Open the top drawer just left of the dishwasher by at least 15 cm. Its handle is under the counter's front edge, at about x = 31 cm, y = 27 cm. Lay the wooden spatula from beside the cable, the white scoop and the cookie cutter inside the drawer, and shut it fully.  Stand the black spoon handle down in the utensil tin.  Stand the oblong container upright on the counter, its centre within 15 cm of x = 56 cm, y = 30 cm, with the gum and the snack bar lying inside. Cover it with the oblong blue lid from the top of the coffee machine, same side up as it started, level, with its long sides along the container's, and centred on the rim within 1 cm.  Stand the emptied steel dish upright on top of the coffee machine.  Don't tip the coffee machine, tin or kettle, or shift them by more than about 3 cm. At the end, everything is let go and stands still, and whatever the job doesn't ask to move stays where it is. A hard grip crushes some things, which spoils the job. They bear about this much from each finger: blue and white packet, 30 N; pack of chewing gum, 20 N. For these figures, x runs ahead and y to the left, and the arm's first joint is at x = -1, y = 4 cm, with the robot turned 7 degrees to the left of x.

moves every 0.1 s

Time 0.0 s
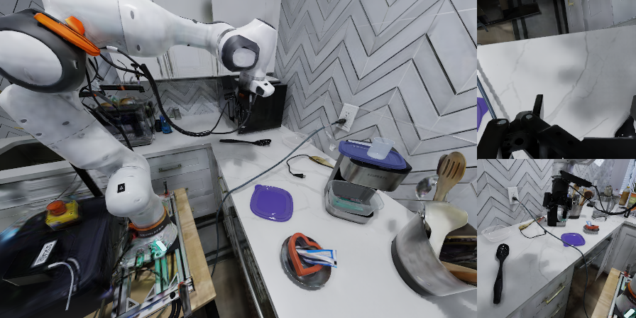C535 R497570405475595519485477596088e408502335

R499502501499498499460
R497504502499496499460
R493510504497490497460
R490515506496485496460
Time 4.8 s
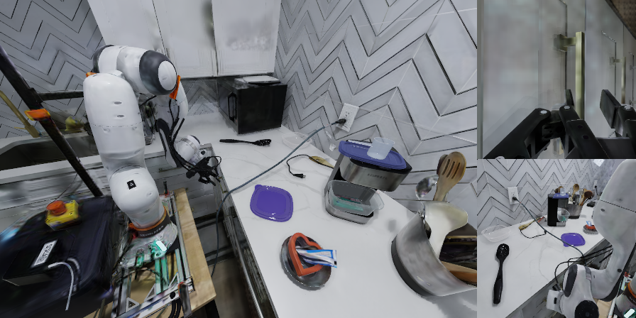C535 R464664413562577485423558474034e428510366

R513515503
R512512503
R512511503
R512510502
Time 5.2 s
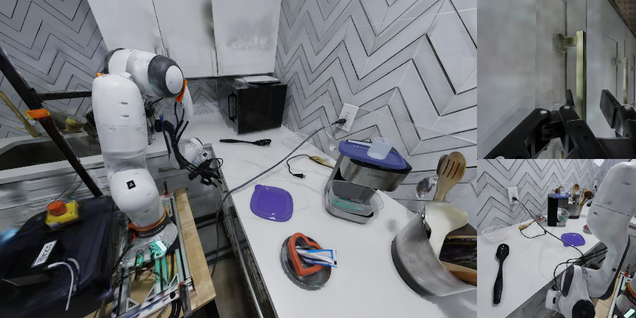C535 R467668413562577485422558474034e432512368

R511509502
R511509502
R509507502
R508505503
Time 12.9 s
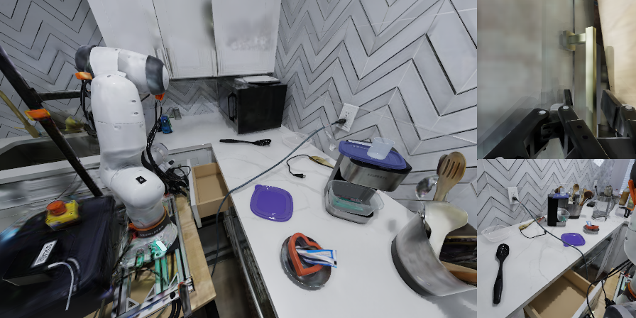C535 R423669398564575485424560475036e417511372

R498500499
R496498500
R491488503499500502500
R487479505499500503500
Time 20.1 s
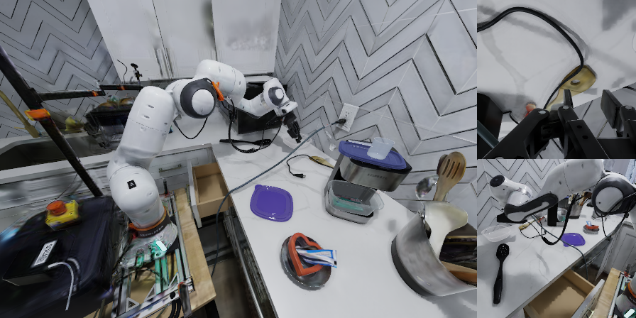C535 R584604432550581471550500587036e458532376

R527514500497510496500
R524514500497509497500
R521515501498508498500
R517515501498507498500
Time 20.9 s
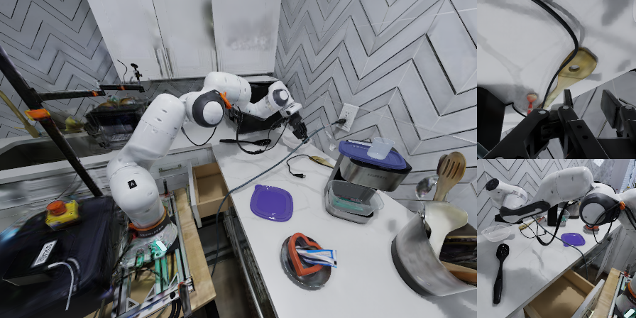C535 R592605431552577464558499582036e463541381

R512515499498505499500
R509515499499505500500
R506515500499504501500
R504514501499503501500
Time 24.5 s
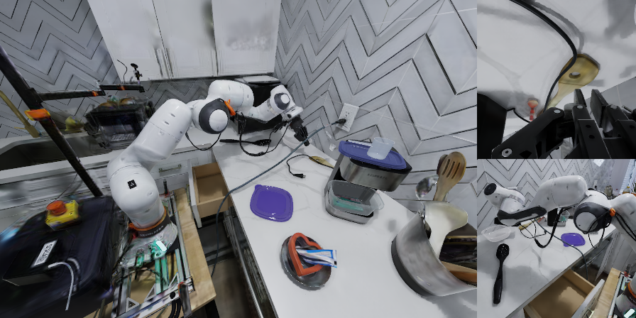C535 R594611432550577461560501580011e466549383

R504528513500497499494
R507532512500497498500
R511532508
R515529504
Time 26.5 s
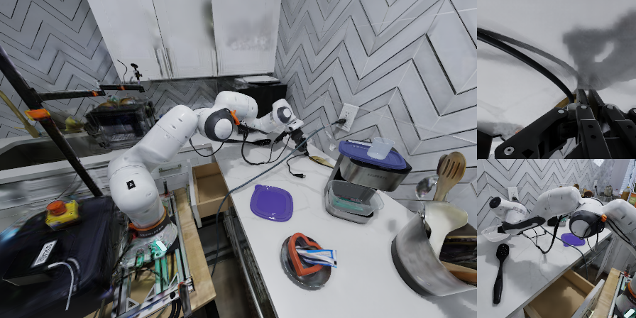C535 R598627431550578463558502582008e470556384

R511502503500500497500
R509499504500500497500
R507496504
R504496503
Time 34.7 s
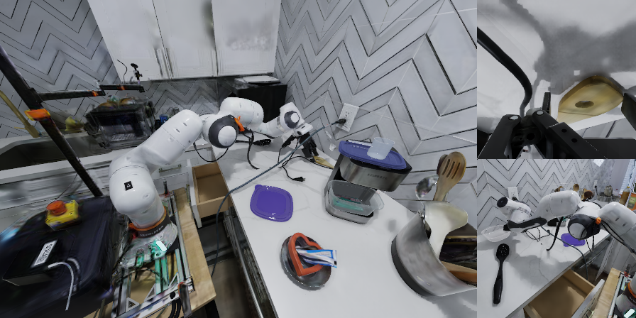C535 R608629422551577462558502581074e475561381

R507502501
R507502501
R507502501
R506501501
R504500502
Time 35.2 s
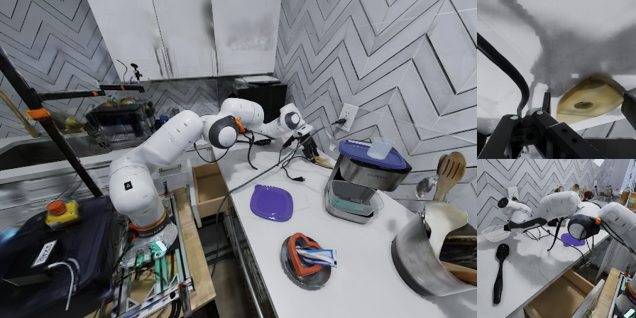C535 R609630421552577463558501582074e475562380

R503499502
R501499502
hold
hold
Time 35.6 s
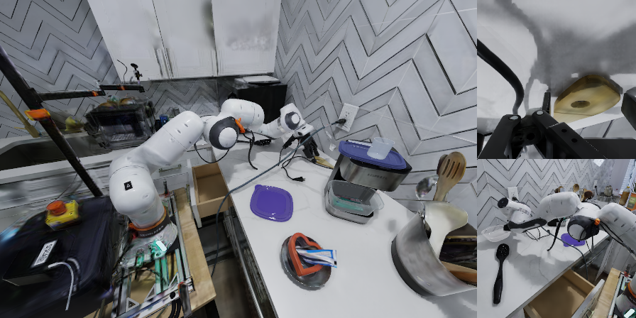C535 R609630422552577463557500582074e475563380

hold
R499500499500501500460
R499500499500501500460
R499500500500501500460
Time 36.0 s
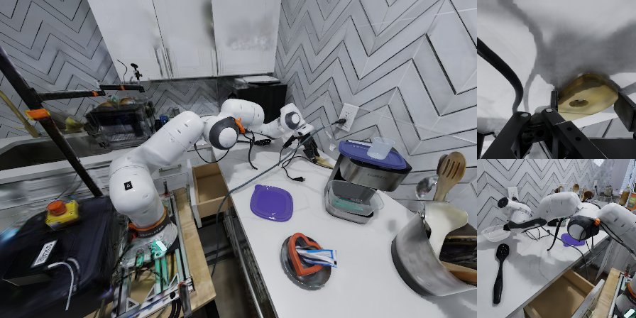C535 R610630422553577463558500582060e475563380

R499501500500500500460
R499501500500500500460
R499501500500500500460
R499501500500500500460
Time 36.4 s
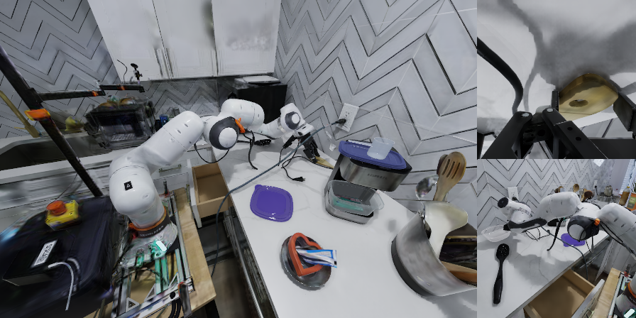C535 R610630422553577463558500582059e475563381

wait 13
R496498501
R494495503
R488487507
R483478510
R474468513499498500490
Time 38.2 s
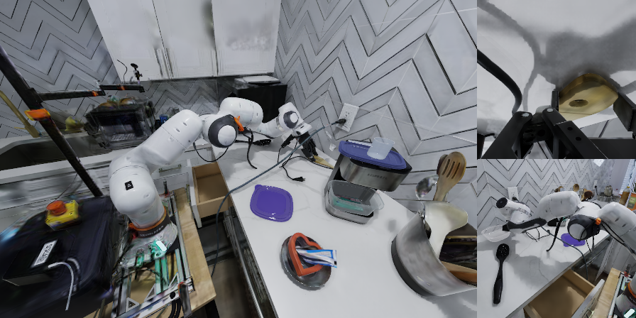C535 R607629425553577464557499582059e473560381

R467460514499497500490
R459459511499493500490
R455462508498490500490
R455468502498489500490
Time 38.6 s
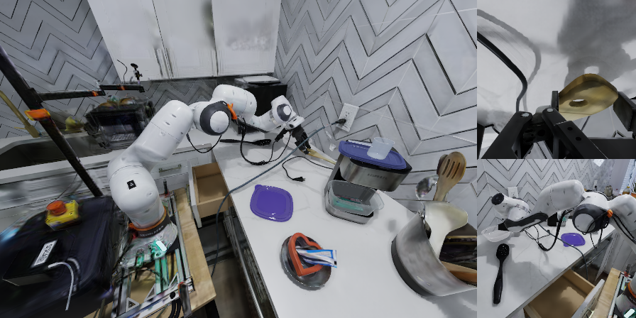C535 R598621432555577468552498586059e467548382

R452474499498488500490
R449477499498486500490
R447478500498485500490
R458481498498489500490
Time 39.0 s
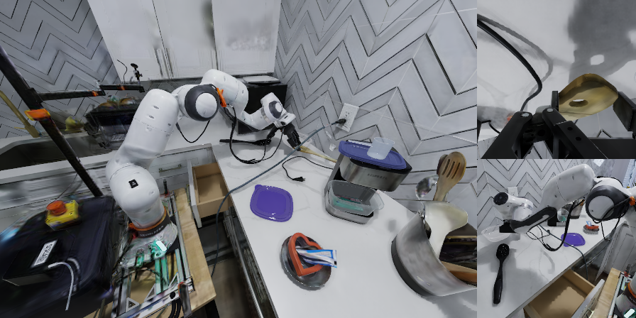C535 R587618435558577474542499591059e459535379

R458480498499488500490
R457480501499487499490
R453479503499485499490
R463481501499488499490
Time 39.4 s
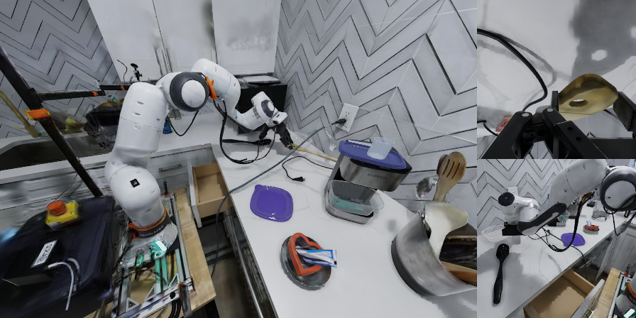C535 R576616437560578481531499595059e452526375

R460482500499488499490
R458483500499487498490
R454485500499486498490
R449488498499485498490
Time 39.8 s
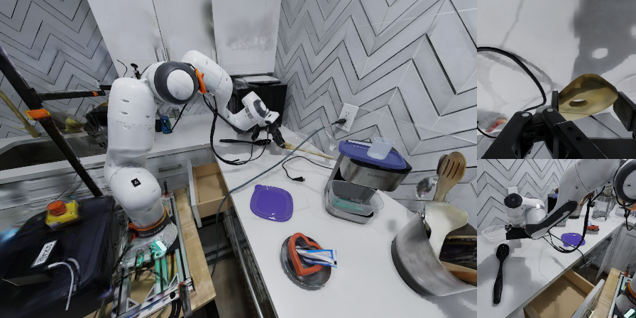C535 R563615439562578490518499598059e445518369

R447490496499485498490
R447491493499486498490
R447493492499486498490
R448493492499486498490
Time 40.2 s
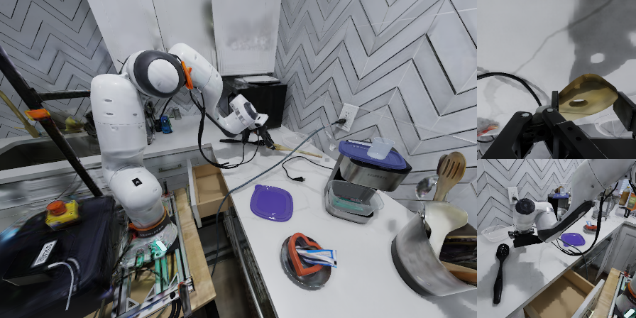C535 R549616438563578497506499600059e438513364

R449493492499486498490
R464491493499490498490
R464491494499490498490
R463491495499489497490
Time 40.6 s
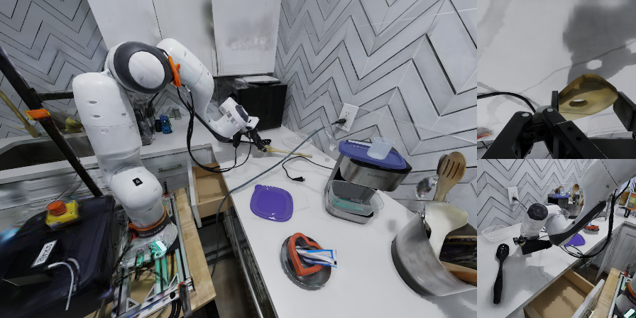C535 R535619437562579504494499600059e432508357

R458493496500488497490
R468491496500490497490
R467491496500490497490
R465492496500489496490
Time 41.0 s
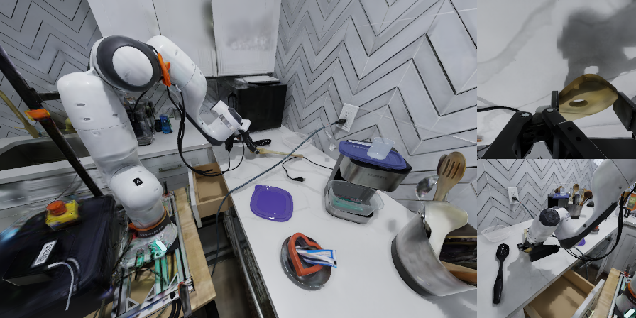C535 R523621435561579511485498599059e428506353

R463493496500489496490
R460498496499490496490
R463499496499491496490
R473496498500493496490
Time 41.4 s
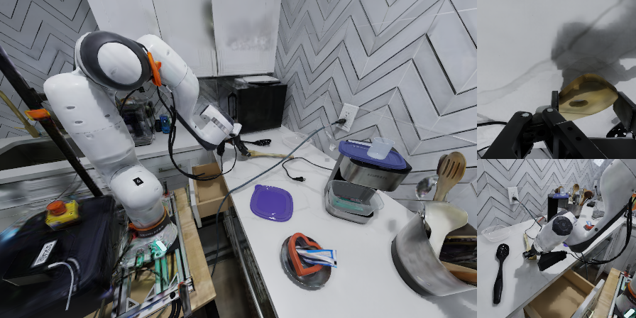C535 R510625434560579515476499597059e424505349

R480498498500495496490
R487498499500496496490
R489499500500497496490
R494495502500497496490
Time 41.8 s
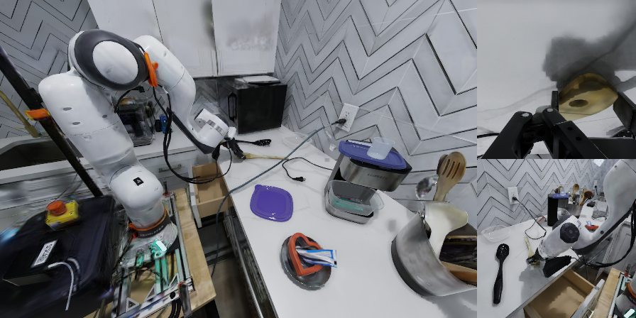C535 R504628432559579517474499597059e423504348

R496495503501498496490
R498494503500498496490
R498495503500498496490
R498495503500498496490
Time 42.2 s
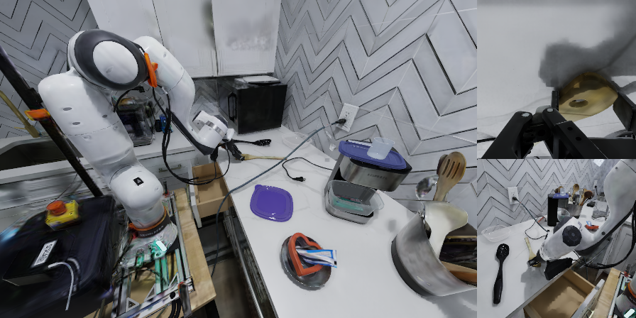C535 R502629432559579517474498597059e422504348

R498496503500498496490
R497498502500498496490
R496500502499498496490
R497500502499498497490
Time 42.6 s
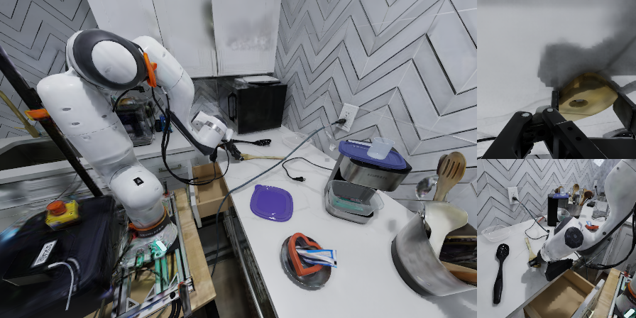C535 R501629432560578518474498596059e422504347

R498500502499499497490
R499500501498499497490
R499500501498499497490
R499500501498499497490
R499500501498499497490
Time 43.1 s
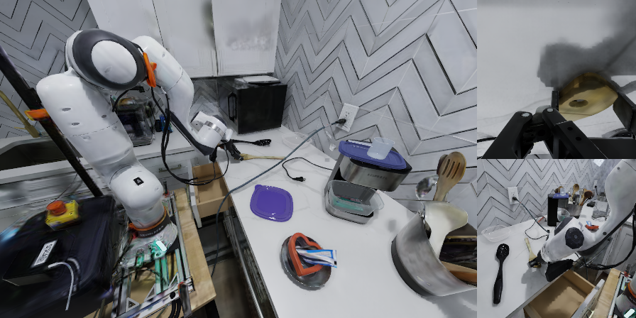C535 R501629432560578519474497596059e422504347

R500500501498499497521
R500500501498499497521
R500500501498499497521
R501499502498499497513
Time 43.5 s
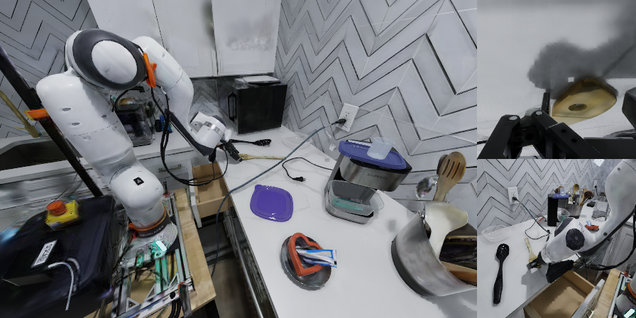C535 R500630432560578518473498596075e422504347

R504497502499499497505
R506495503
R506495503
R505495504
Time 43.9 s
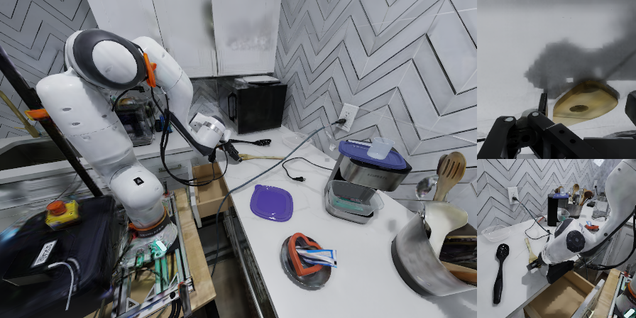C535 R500630432561577518473500596080e421504347

R505496504
R503497503
R502499502
hold
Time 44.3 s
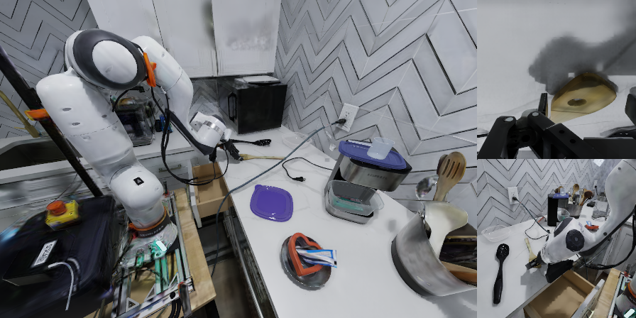C535 R501629433562576518472499596080e421504347

R501501500500501502500
R500501500499501504500
R500500499499503508500
R500499499498505512500
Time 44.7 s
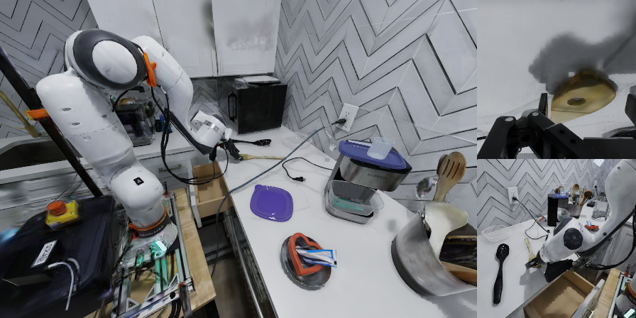C535 R501629433561578517474499597080e421504347

R501498498497506517500
R501497498497506520500
R502497498498507521500
R501497498498507521500
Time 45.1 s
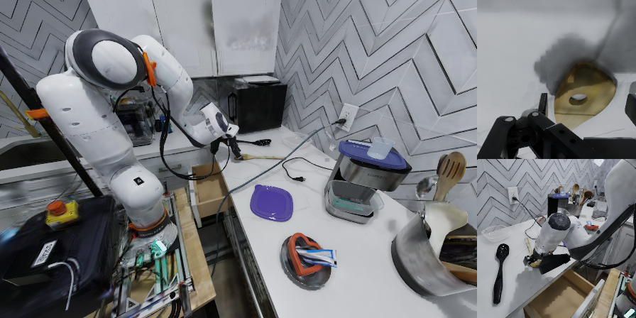C535 R501628432544589510485497599080e422504347

R500500498497507521500
R499503499496507522500
R500506500496507522500
R501509501497507522500
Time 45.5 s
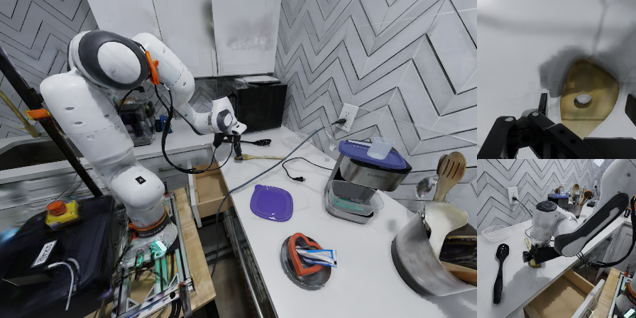C535 R501629431525597503495498600080e423504349

R502510502497506521500
R503509503498506519500
R503507504499504515500
R503505504499503511500
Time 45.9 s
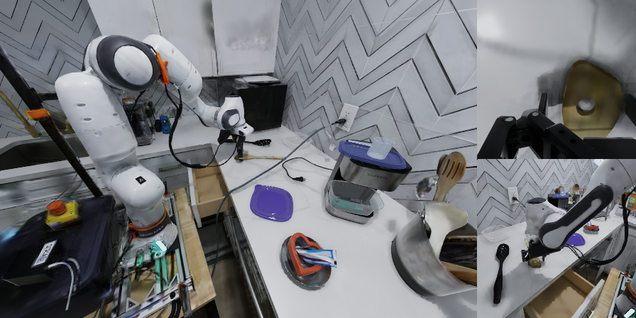C535 R501631431509600500502500600080e426506354

R502502503500501507500
R501500502500500505500
R500499501501500504500
R500498500501500503500
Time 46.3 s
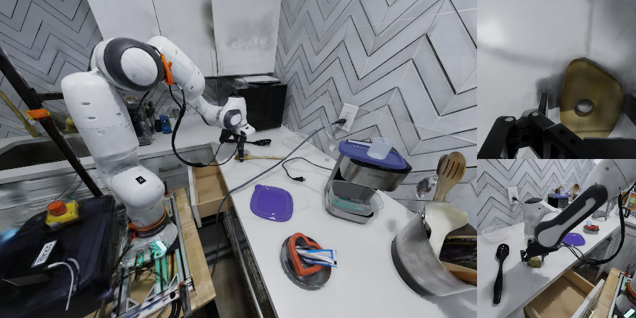C535 R501632432506600499503501600080e428507356

R500498500501500503500
hold
hold
hold
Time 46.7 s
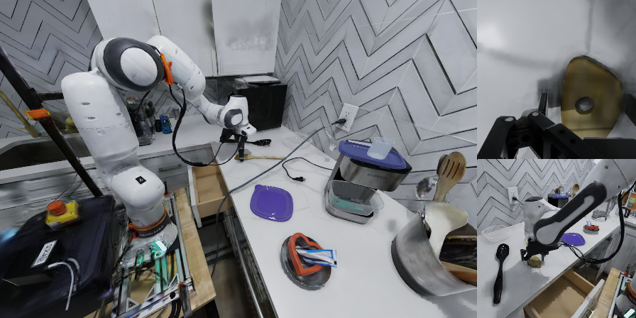C535 R502631431504600500503500600080e428507356

hold
hold
hold
hold
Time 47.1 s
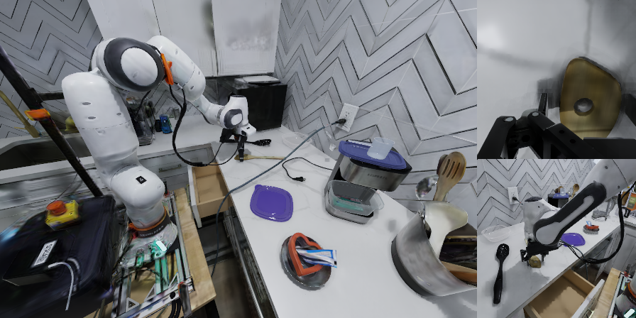C535 R501632432503600500502500600080e428507356

hold
hold
R500500500500500500460
R500500500500500500460
R500500500500500500460
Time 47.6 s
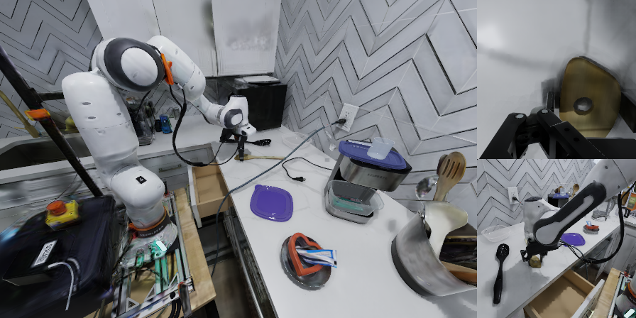C535 R502631432503600500502500600063e428507356

R500500499500500500460
R499503498500500500460
R499502498500500500460
R499502498500500500460
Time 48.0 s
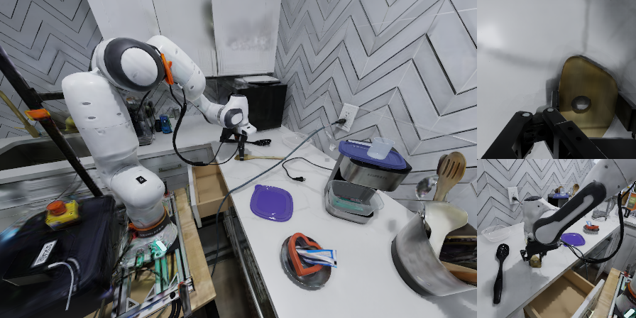C535 R502631432503600500502500600059e428507355

R499502498
R499502498
R499502498
R499502498
R499502498
R499502498
R499502498
R499502498
R499502498
R499502498
R499502498
R499502498
R497499498
R495495499
R489486499
R482476500500501500490
R471469501501505501490
R463462502501510501490
R455463502502516501490
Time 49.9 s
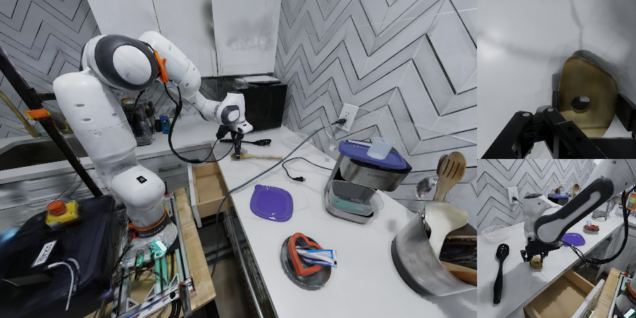C535 R495627432501600499507501600059e425505352

R450467501502520501490
R461475499502517500490
R460479498502519501490
R458480498502521501490
